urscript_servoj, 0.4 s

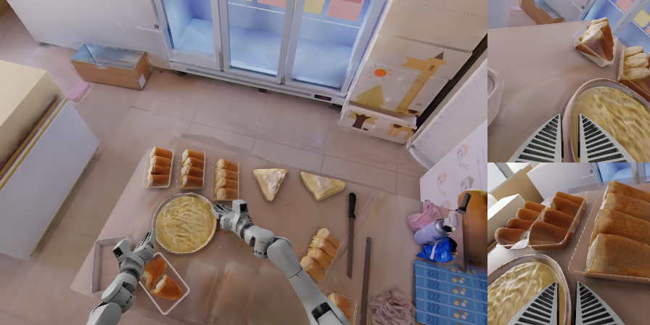R joints -42 -8 -34 -100 52 -42 -21, 556 163 44, 61 58 -54, 36 -81 -47, 21. L joints 115 59 -28 -121 -100 2 18, 433 430 45, 78 -1 -62, 37 -80 48, 20. Camera 72 35 1294, 49 1 -87, 1 -100 0
servoj([-0.7303, -0.1395, -0.5870, -1.7507, 0.9014, -0.7308, -0.3699]) # right
rq_move(211) # right
servoj([2.0084, 1.0247, -0.4853, -2.1185, -1.7539, 0.0286, 0.3136]) # left
rq_move(212) # left

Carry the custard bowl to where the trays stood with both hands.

servoj([-0.7358, -0.1345, -0.6047, -1.7204, 0.8831, -0.6970, -0.3497]) # right
rq_move(209) # right
servoj([1.9701, 1.0371, -0.4264, -2.1023, -1.7367, 0.0015, 0.3201]) # left
rq_move(207) # left
